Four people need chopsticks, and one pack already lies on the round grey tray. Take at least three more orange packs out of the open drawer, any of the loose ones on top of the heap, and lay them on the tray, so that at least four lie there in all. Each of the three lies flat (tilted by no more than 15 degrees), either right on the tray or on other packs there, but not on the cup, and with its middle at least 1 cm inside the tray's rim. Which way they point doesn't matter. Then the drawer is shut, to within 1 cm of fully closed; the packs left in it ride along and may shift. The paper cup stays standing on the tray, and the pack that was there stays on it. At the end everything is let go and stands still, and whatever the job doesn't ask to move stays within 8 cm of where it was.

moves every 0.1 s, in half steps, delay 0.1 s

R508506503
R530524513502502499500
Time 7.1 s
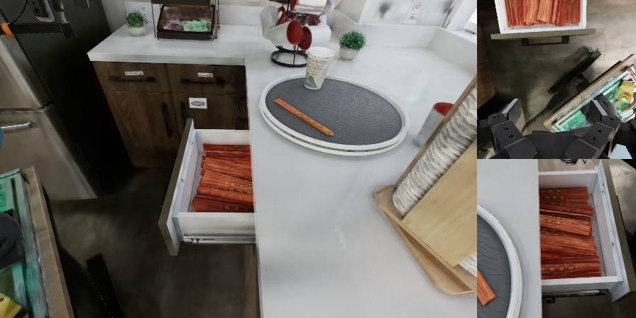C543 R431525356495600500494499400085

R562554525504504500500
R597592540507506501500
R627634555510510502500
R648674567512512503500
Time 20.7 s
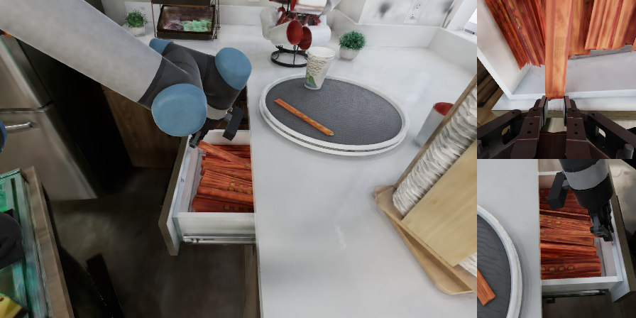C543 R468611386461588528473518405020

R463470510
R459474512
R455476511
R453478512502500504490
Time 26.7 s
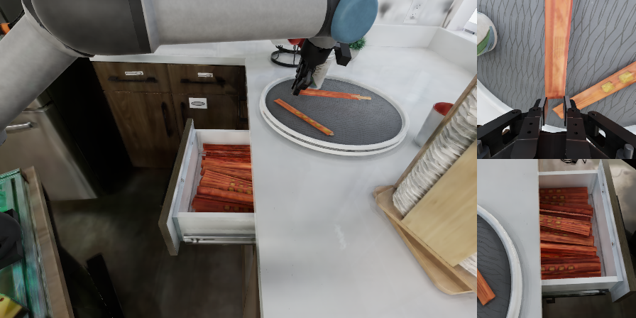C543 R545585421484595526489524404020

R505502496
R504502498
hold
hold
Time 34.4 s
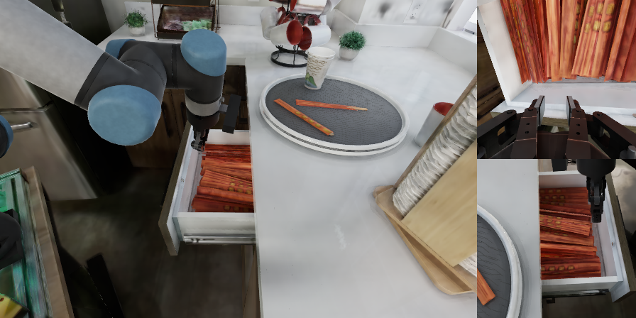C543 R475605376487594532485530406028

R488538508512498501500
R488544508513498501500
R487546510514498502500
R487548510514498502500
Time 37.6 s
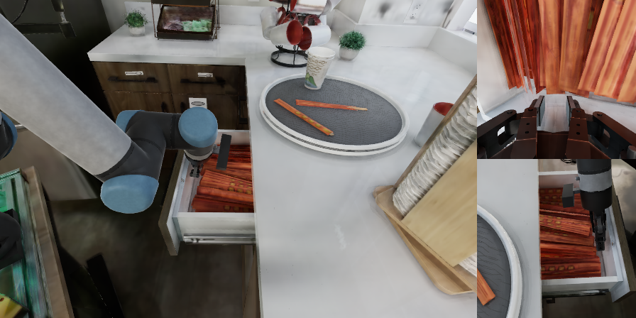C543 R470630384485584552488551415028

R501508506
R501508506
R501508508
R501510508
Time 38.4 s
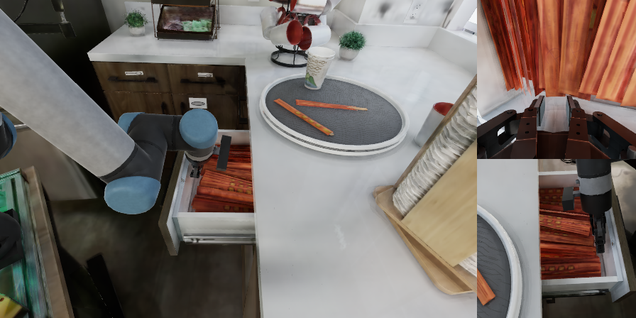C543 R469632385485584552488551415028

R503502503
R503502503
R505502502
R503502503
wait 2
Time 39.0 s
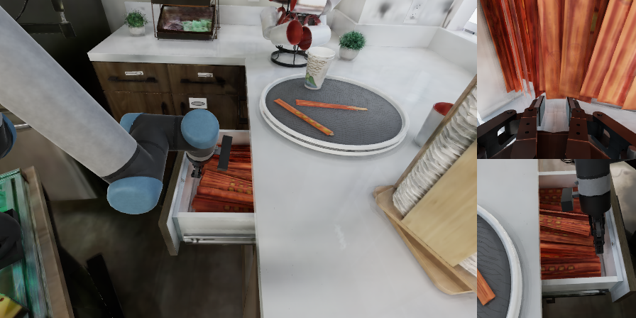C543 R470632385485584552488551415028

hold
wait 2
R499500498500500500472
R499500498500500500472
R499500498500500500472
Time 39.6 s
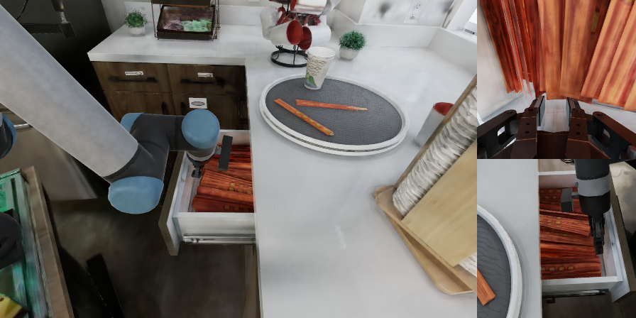C543 R470632385485584552488551415028

hold
R500500500500500500481
R500500500500500500481
R500500500500500500481
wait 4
R501492506
R500486515
R499480522494500501490
R500478530486500502490
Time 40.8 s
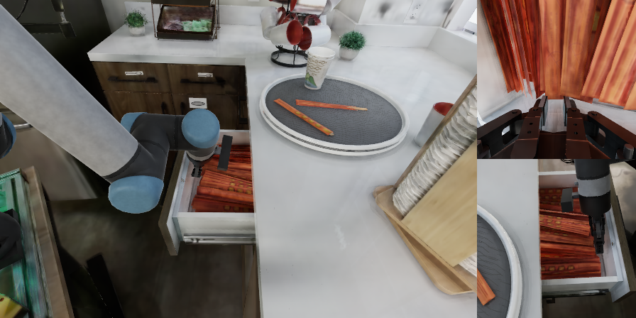C543 R470632386485584552487551415020

R502478534473500503490
R503482536463500506490
R501486528467500504490
R501490522477500502490
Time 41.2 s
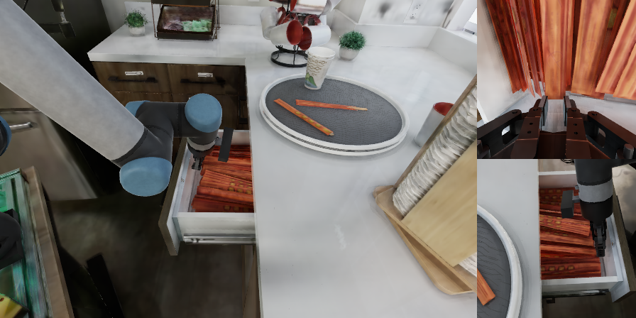C543 R470630389483588544486542410020

R502492514487500499490
R502494510493500499490
R502494505497500499514
R504494505499500498509
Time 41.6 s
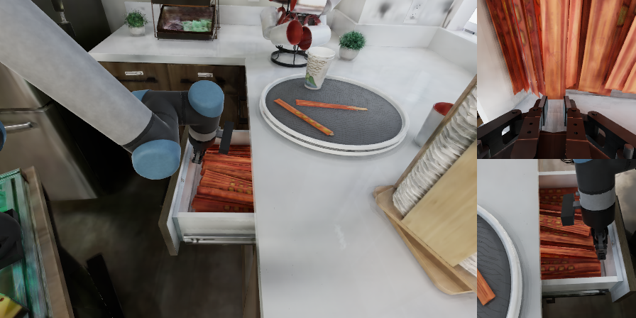C543 R470630390482591537486535407020

R503496503500500500509
R503496503500500500509
R503498501500500500506
hold
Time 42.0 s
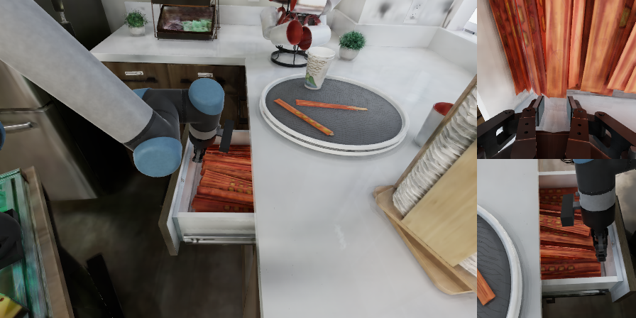C543 R470629391483592536486534407030

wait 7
R499500498
R499498498
R501488493
R504478489
R504468485
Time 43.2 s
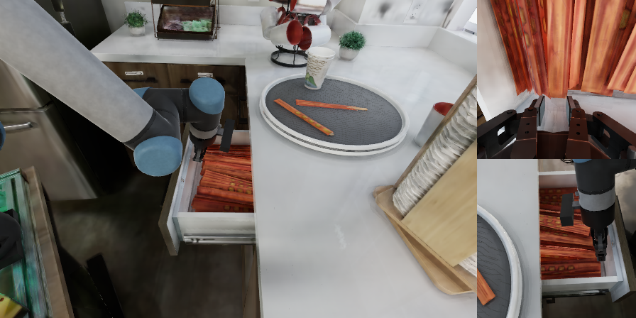C543 R470629391483592536486534407028

R505464482497500499500
R507462477495500498500
R510462474492502497500
R510464469487502495500
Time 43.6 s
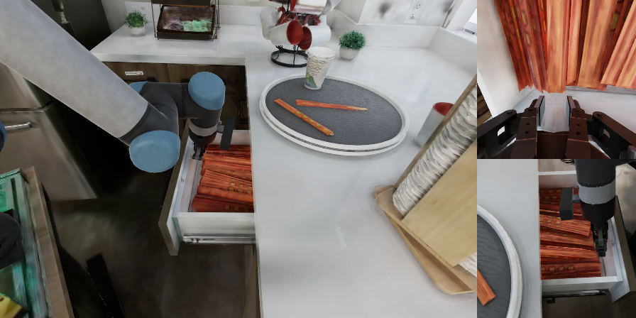C543 R471625389483592536486534407028

R510466465484504494500
R510468463482504493500
R510470463482504493500
R510470463480504494500
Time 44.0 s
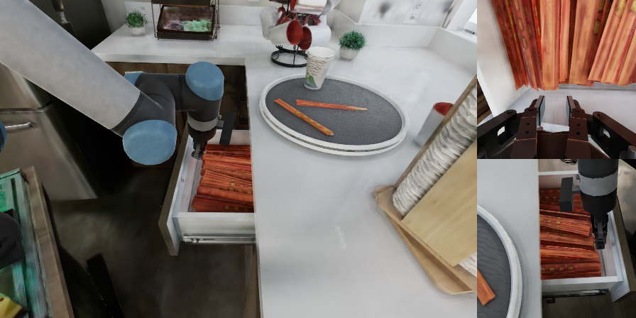C543 R472621385485594530486528405028

R510470463480504494500
R508470464480504494500
R508470464480504494500
R506476473484504494500
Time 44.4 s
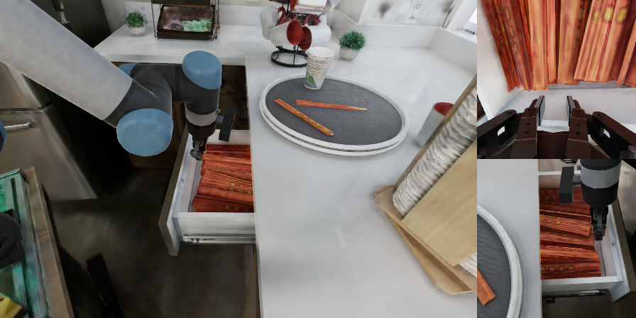C543 R473618380488597523485521403028

R505482482489502496500
R502490490495502498500
R503494497
R502496499
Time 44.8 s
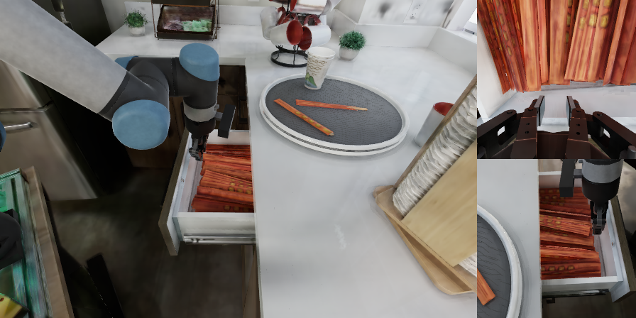C543 R473616377490598518484516403028

hold
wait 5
R497512503495500498507
R495524504490502498507
R496534506486504498507
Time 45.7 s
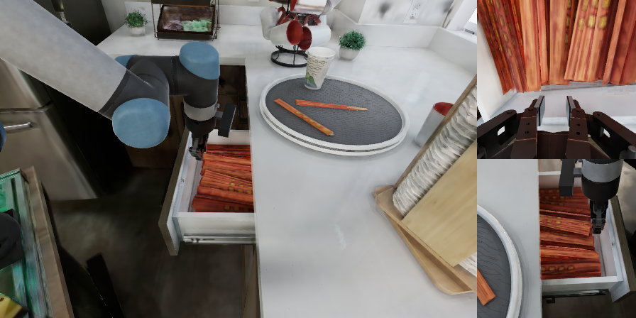C543 R474615377490598517484515403028

R494542507484504498507
R494538507487504499500
R494538507487504499500
R496536506489504500500
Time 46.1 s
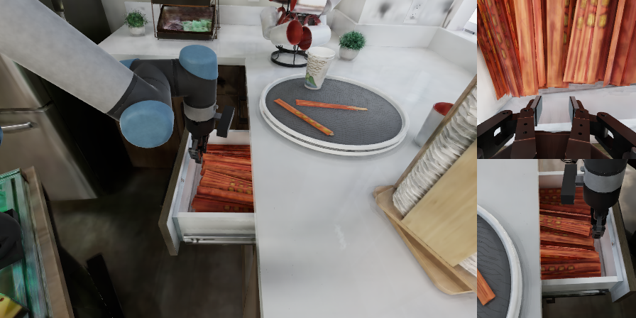C543 R473619378492599511483510402035

R495534504489502500500
R495534504491502500500
R497534503494502501500
R497532503
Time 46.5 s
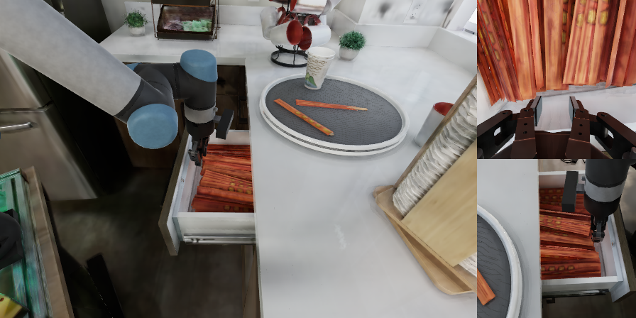C543 R473622379492599507481506402035

R497530503
R496528502
R496526502
R496524500
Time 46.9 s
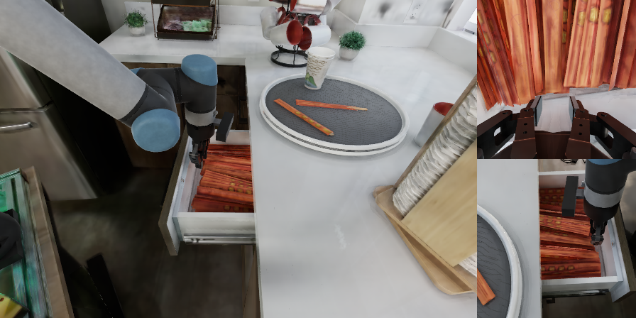C543 R473625379492600506481505402035

R494524501
R493524499
R493522499
R493520499
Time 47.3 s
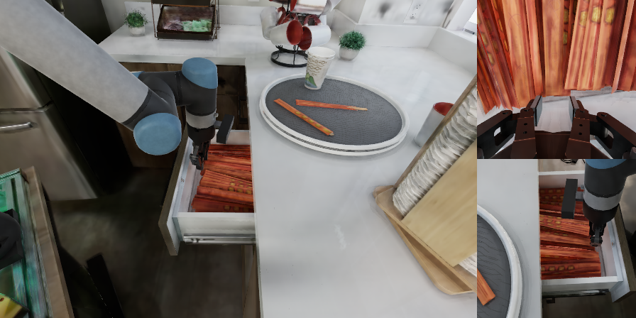C543 R473627379493600506481505402035

R491520500
R491518500
R491518500
R491518500
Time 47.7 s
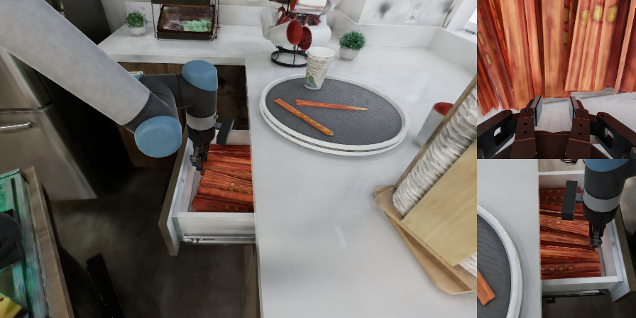C543 R473628379493600506481505402035

R493518499
R493516499
R492516497
R490516498
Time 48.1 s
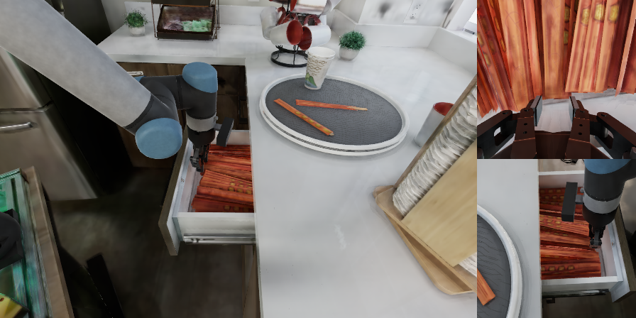C543 R473630380493600506481505402035

R490516498
R490518498
R493518499
R493518499
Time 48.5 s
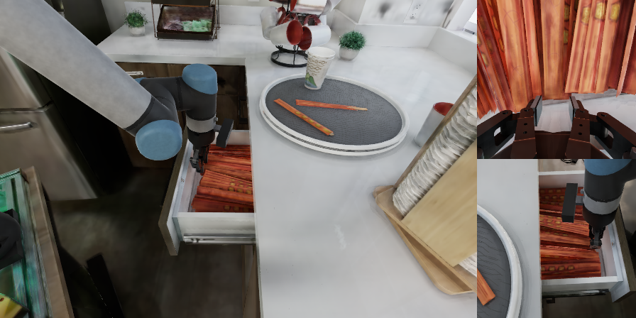C543 R473630379493600506481505402035

R493514499
R493512499
R493510499
R493510499
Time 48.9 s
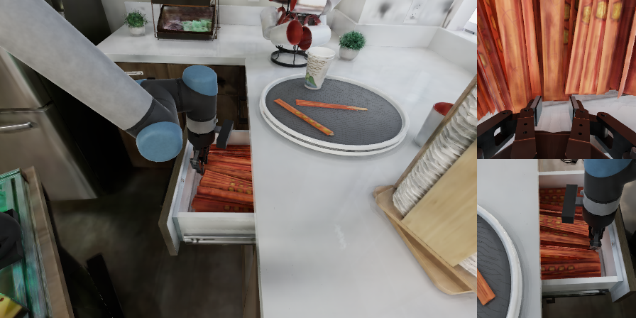C543 R473631380492600506481505402035

R493508499
R493506499
R496504500
hold
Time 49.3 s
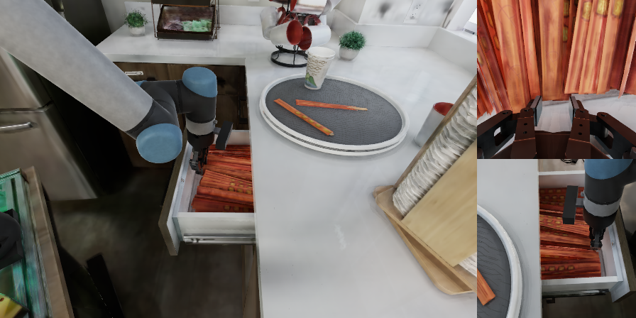C543 R472632379492599506481504402035

hold
hold
hold
R502498499499500498465
R502498499499500498465
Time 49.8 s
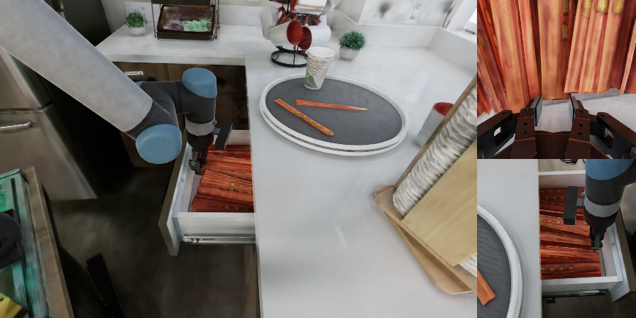C543 R472633379492599506481504402035

R502498499499500498465
hold
R500498500500500500476
R500498500500500500481
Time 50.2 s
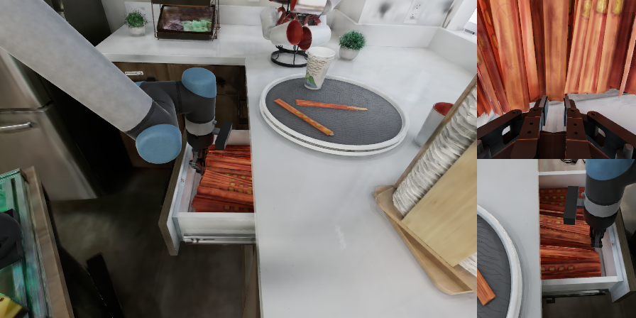C543 R472633379492600506481504402019

R500498500500500500481
R500498500500500500481
hold
hold
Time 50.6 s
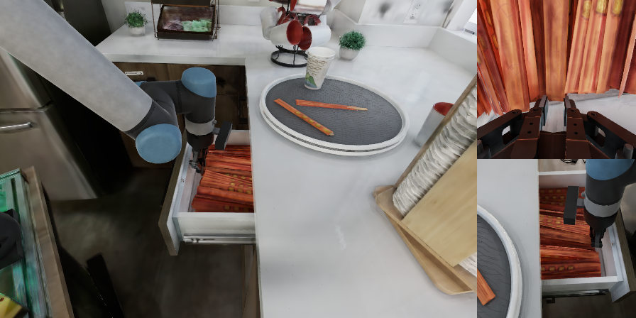C543 R472633379492600506481504402019

hold
hold
R500488500500500504490
R500478500501500508490
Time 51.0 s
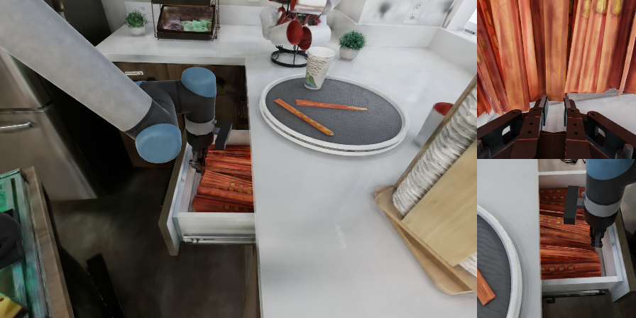C543 R472632379492600505481504402019

R501466502501500513490
R503458501505500515490
R503452501505500515490
R504450500506500517490
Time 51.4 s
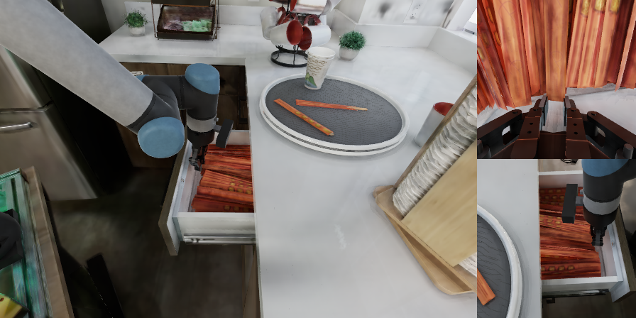C543 R471629379487599506481503402019

R504460500504500514490
R504472500501500508490
R506484499
R506490499
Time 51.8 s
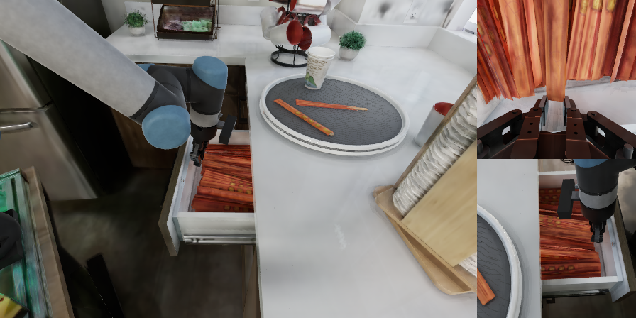C543 R471625379481598507480503402019

R506494499
R506496499
R506498499
R506498499
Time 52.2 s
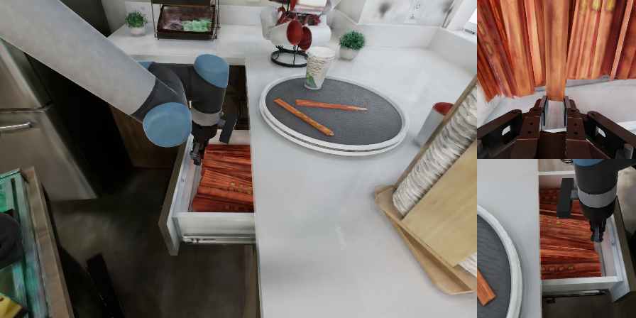C543 R471624379481598507480503402019

hold
hold
hold
hold
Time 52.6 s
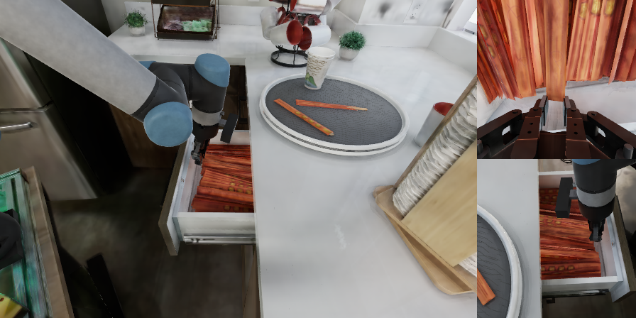C543 R472624379481598507480503402019

hold
R498490501502500505490
R496478502503500512490
R496468502504500518490
R496460502505500520490
R496454502505500522490
R496452500505500522490
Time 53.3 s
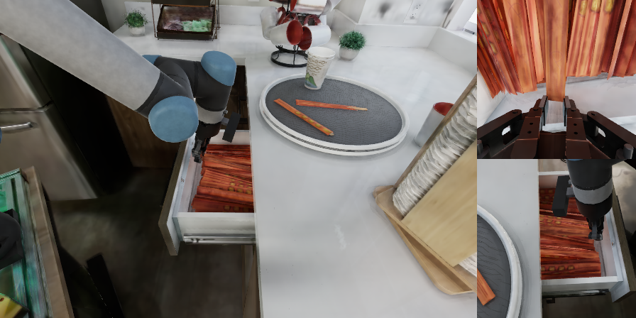C543 R471621379475596508480504402019

R494450501505500522490
R490450502505500520490
R484452503504500518490
R480454505503500516490
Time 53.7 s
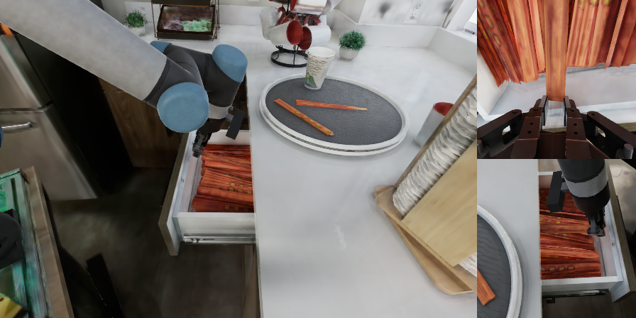C543 R471615380467594510480504402019

R474458505502500514490
R470462507501500513490
R466466507502500510490
R462470508501500508490
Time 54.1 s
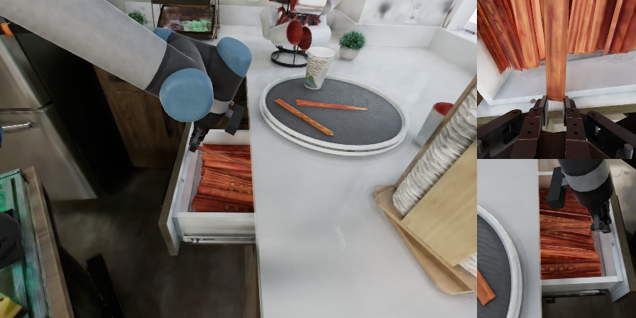C543 R468610380461591511480503402019

R460472509502500505490
R457476511
R454478510502500504490
R452480510
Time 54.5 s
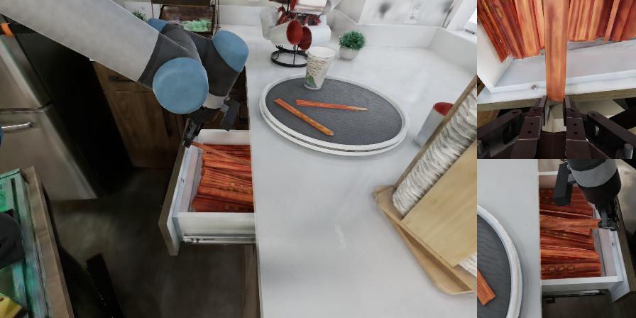C543 R464607381459590512479504402019

R449482509500500504490
R449482509
R449482509
R449482509500500504490
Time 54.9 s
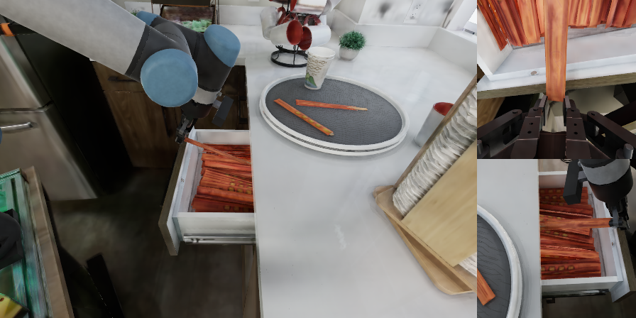C543 R459604382458590512479504402019

R449482509
R451482509
R459486507
R464482507498500495490
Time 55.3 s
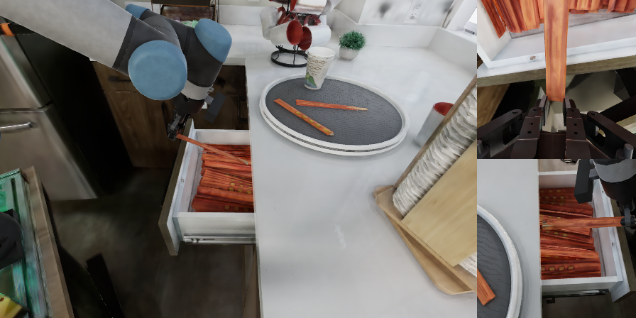C543 R454602383457589513479504402019

R466478507496500486490
R472470506495500474490
R476466504493500464490
R484462503491500456490
